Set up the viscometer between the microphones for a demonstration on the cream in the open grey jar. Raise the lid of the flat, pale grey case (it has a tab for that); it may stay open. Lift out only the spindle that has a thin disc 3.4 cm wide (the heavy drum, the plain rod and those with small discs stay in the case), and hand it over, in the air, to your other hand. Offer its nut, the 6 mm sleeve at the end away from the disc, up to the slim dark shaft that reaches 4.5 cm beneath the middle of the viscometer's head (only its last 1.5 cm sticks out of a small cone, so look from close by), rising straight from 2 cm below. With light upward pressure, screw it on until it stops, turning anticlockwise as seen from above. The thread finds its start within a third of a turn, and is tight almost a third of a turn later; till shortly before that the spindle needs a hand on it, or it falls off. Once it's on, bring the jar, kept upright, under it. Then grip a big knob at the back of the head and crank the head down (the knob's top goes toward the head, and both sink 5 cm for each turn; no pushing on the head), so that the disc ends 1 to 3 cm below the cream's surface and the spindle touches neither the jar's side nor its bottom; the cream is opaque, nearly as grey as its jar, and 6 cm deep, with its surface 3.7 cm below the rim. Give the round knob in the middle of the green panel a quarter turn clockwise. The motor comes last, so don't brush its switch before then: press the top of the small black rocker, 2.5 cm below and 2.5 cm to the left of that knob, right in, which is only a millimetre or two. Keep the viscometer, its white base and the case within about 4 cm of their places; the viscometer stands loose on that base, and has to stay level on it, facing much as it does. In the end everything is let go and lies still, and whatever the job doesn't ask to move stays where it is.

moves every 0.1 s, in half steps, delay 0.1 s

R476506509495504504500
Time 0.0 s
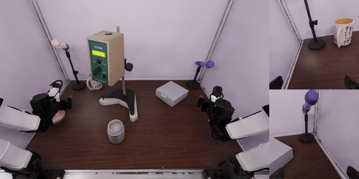C539 R603617384533510594594493467094 L391622391488522597598521507095

R451512516491508508500
R429518527487514513495
R418514536490518516495
R425514535488524517500
R431520530485526517500
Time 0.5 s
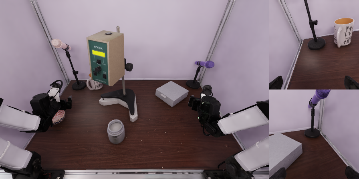C539 R591621388535517592594494466090 L391622391488522597598521507095

R432520527485528517500
R432522524484528515500
R431528523481528515494
R430530518481526515494
R431530517483526514500
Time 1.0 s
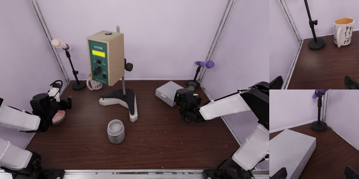C539 R575624395542529586590500456086 L391622391488522597598521507095

R429532514482526512500
R430532513480526511500
R431530510480524511500
R432528509482524509493
R434526504481524508493
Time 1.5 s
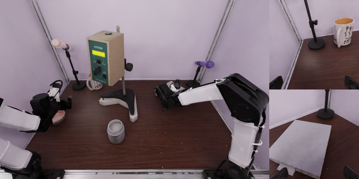C539 R558629402547542577584505446083 L391622391488522597598521507095

R437524505482522507500
R459518494484518503500
R468516490484514503500
R473514489486512501500
R466510496487510503500
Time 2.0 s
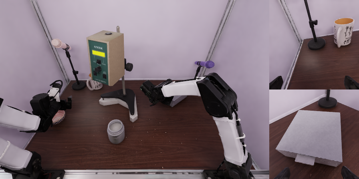C539 R547633406552551569578505437078 L391622391488522597598521507095

R465510495488508502500
R472510491490506500500
R478506489490506500500
R480504491492504499500
R479502494492504499500
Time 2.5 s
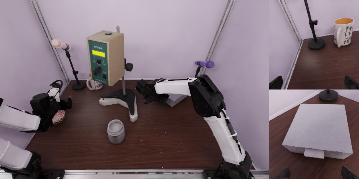C539 R542635408553555564574506433078 L391622391488522597598521507095

R478502492493504498500
R480502491494504499500
R486500489494502499500
R490500488
R494496489
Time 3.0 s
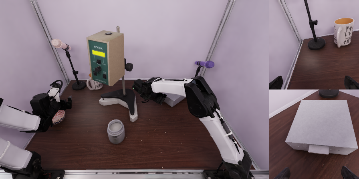C539 R539636409554558562573505432078 L391622391488522597598521507095

R494494492
R494494492
R492494493
R492496493
R495498494
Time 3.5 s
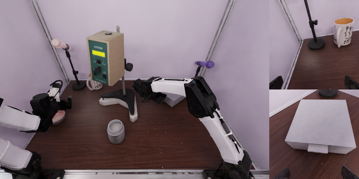C539 R538635408554558561573505431078 L391622391488522597598521507095

R499502496
hold
hold
hold
hold
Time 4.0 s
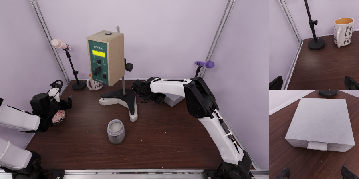C539 R538635407554558561573503432078 L391622391488522597598521507095

R503498503
R501498502
R501498502
R501498502
R501498502
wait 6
R510506510500502497495
R518516516500504497495
R529526526500506497495
R532534530500506497500
R536538532500506497500
R529530523
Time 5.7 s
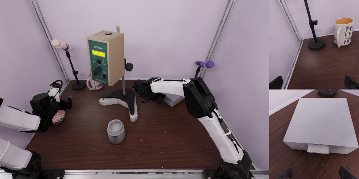C539 R540638410555558560571505430072 L391622391488522597598521507095

R521530516496502495495
R519528513496502495495
R519530513495502494500
R519526513496502495500
R517520515
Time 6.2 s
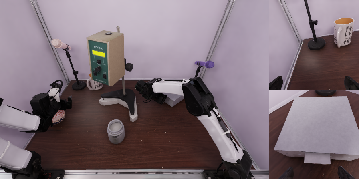C539 R543642412557558558569504428067 L391622391488522597598521507095

R518516516
R517516517
R514516511
R511518507496500495495
R510518502496500495495
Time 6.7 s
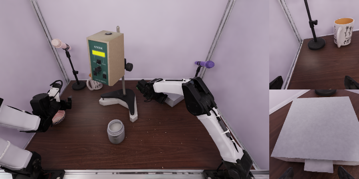C539 R545642415557558558568506427066 L391622391488522597598521507095

R508516501496500495495
R508512501496500495495
R508510501497500497495
R507510502497500497495
R506508501497500497495
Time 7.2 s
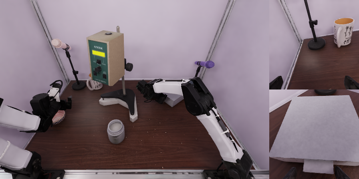C539 R545644415557558558568505427058 L391622391488522597598521507095

R504506499497500497495
R502502499499500498495
R500498500499500498495
R500496500500500500495
R500498500500500500495
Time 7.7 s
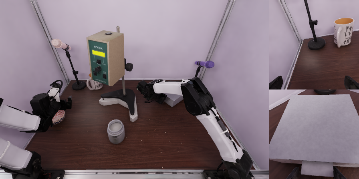C539 R546645415558558557568503427049 L391622391488522597598521507095

R500496500500500500495
R500496500500500500495
R498496501501500502495
R498496501501500502495
R498496501501500502495
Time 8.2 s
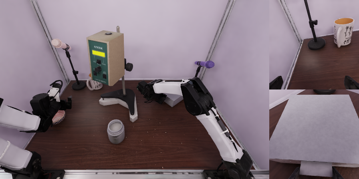C539 R546645415559558557568502427045 L391622391488522597598521507095

R498496501501500502508
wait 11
R501476504506500495500
R505452506511500488500
R513416513519500479500
R523380522526500469500
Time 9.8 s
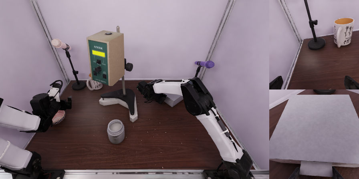C539 R546645415559558557568502427045 L391622391488522597598521507095

R539350535532500464500
R534358532530500468500
R544344539533500471500
R557342551533502474500
R549372545529504479500
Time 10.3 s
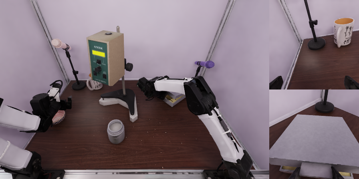C539 R549632417564545562571497429045 L391622391488522597598521507095

R557378551529504482500
R564396556524504485500
R572402563518502488500
R574412569513500494500
R575426570510498500500
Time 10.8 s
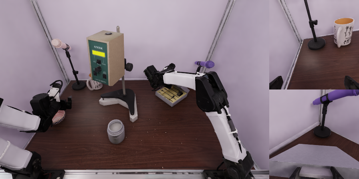C539 R560613426569530565569498428045 L391622391488522597598521507095

R557450557506494501500
R551464557500490503500
R552472558497488505500
R546478553496486508500
R552484561494482515500
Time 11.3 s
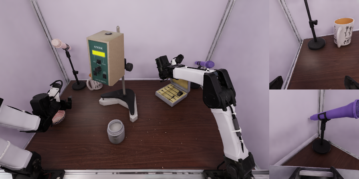C539 R573605437571527565568500426044 L391622391488522597598521507095

R552490561492478519500
R548494559489478522500
R530498543492480519500
R519504536493482516500
R514506533494484515500
